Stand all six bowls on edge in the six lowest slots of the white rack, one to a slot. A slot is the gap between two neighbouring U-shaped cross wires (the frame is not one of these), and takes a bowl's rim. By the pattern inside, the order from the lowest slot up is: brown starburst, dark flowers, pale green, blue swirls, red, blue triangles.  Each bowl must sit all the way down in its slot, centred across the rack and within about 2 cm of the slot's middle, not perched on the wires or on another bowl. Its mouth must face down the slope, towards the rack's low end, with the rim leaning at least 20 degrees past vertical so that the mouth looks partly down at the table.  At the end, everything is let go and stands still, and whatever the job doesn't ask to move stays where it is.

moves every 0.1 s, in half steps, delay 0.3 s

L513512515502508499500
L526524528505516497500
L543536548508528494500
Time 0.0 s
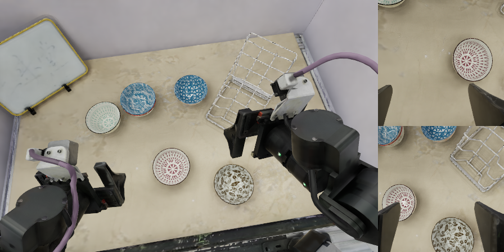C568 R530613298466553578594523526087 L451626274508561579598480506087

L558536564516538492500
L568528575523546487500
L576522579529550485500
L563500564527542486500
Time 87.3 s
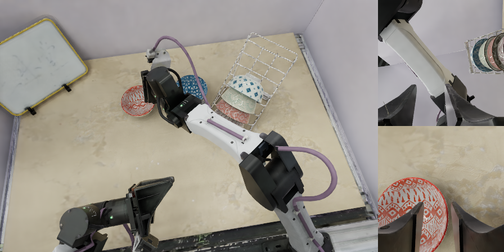C568 R466660353454546576589525538031 L491627268598493516501594534032

hold
hold
hold
R504516502498500501500
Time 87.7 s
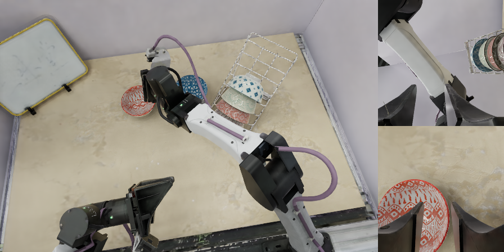C568 R465660354454545577589526538031 L491627268598493516501594534032

R505532504
R506542505496502501500
R508548504
R509558499493502497500
R509554496495500496500
R509548496
R509548496
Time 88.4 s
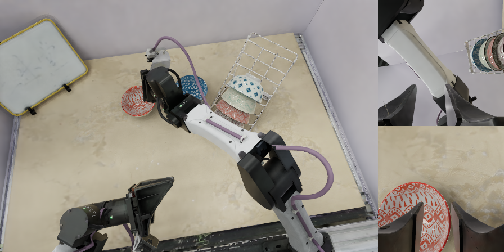C568 R465662355454544577589527538031 L491627268598493516501594534032

R509548496495500496500
R509552496495500496500
R511554495494500495500
R511548495494500495500
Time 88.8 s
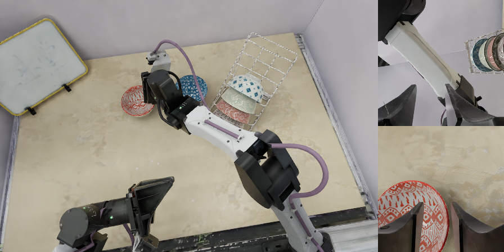C568 R464664355453543577588527538031 L491627268598493516501594534032

R513544494494500495500
R513536494495500496500
R513534494495500496500
R513532494495500496500
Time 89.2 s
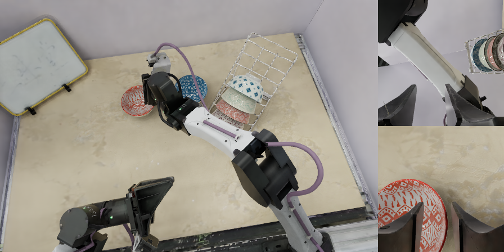C568 R464666355453543577588527538031 L491627268598493516501594534032

R511530495495500496500
R511528495495500496500
R509518499
R506510501
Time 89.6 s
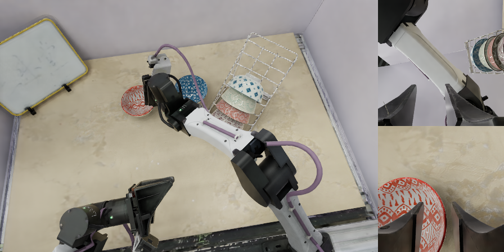C568 R465668354454544577589527538031 L491627268598493516501594534032

R504506502
hold
hold
hold
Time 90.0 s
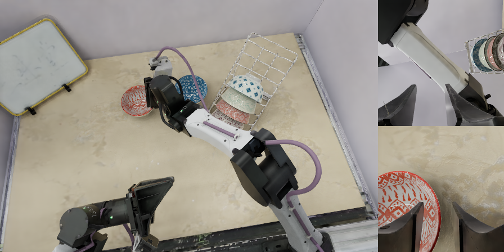C568 R466670354454546576589526537031 L491627268598493516501594534032

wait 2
R499500498500500500468
R499500498500500500468
R499500498500500500479
hold
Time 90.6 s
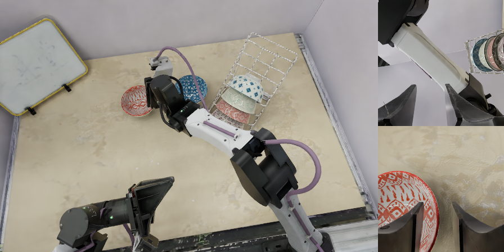C568 R466671354454546576589526537021 L491627268598493516501594534032

hold
hold
R503474498
R503444498
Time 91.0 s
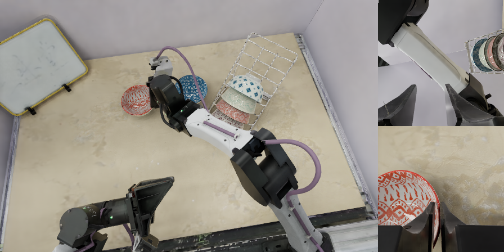C568 R465670354453545576588527538005 L491627268598492516501594535032

R500408483503498491496
R495372467509496482496
R509338463520492472496
R506342469521492478496
R497348485523494491496
R505324494530494491496
R505338504529498497496
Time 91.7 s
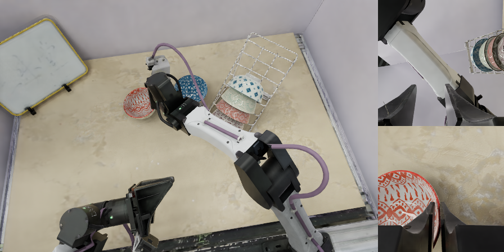C568 R468667349459554573590515540005 L491627268598492516501594535032

R502346503528498503496
R490352507527500511496
R502332503533494502496
R499342503531496503496
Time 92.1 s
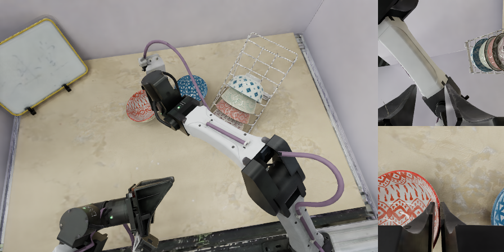C568 R470662347462557573590505543005 L491627268598492516501594535032

R497344502531496506496
R491350504528498513496
R504336499533494502496
R504346499530496501496
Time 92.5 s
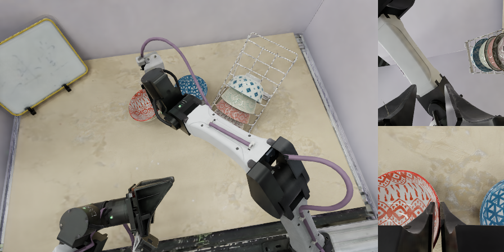C568 R472658347463556574589499546005 L491627268598492516501594535032

R503352501529498504496
R516334502535496498496
R511346502532496500496
R508356502528496503496
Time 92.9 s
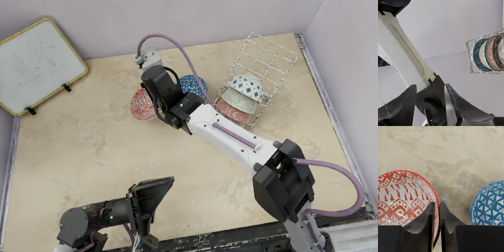C568 R474654347463555575587492548005 L491627268598492516501594535032

R522342500534494496496
R517354500530496499496
R535336498537494490496
R528348498534496496496
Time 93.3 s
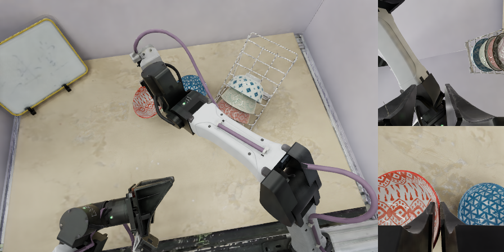C568 R476649347464554576585485551005 L491627268598492516501594535032

R541340496537494487496
R553340496539492479496
R545362496534494482496
R556360493536492478496
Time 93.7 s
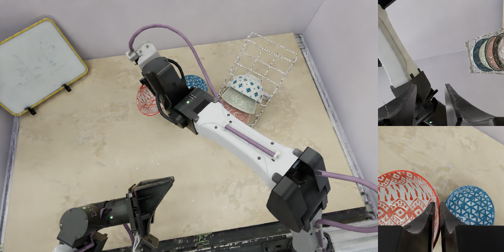C568 R479640347464550579581474553005 L491627268598492516501594535032

R564360495538490474496
R576356494540488466496
R562366499535494476496
R568362504538494477496
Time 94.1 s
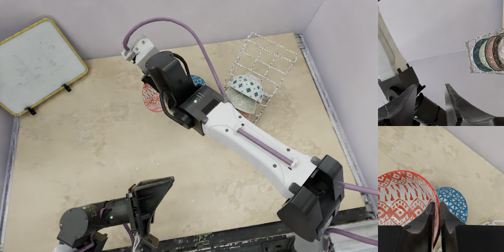C568 R484631345465548581572458556005 L491627268598492516501594535032

R573366504540492473496
R582366500541490465496
R568374500536494475496
R566364501539492476496
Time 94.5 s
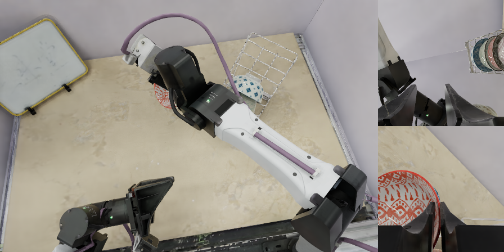C568 R491623346467545583559442555005 L491627268598492516501594535032

R569364499540490473496
R581364498542488466496
R587358499545488462496
R564370498539490476496
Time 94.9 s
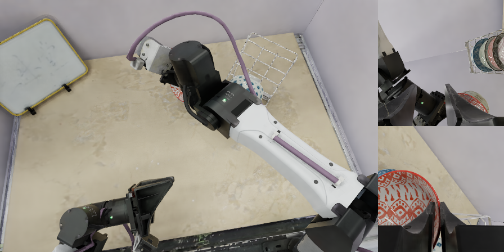C568 R499617346469543585545428553005 L491627268598492516501594535032

R557368495541488475496
R558374492541484472496
R570374493544484465496
R580370494546482464496
